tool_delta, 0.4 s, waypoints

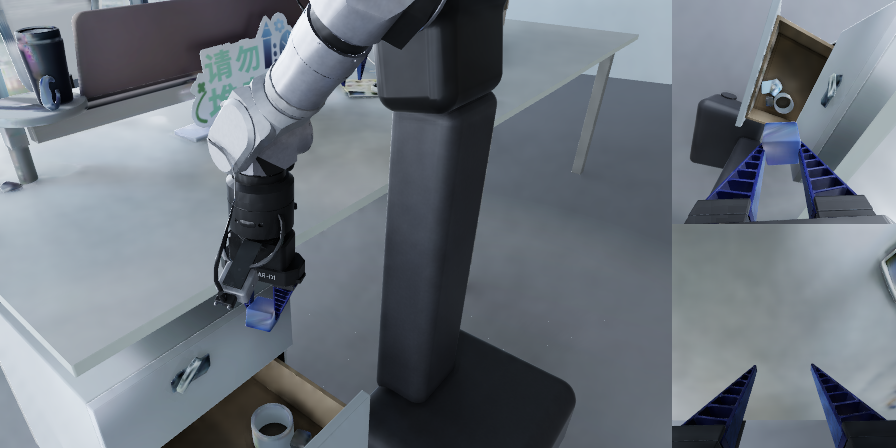R 41 382 1398, 0 100 1, 61 -1 79, 71. L -111 520 612, -7 100 -4, -96 -6 29, 40. Camera 754, 0 51 86, 100 0 0

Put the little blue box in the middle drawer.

R500500500500500500501 L449478643497511505460
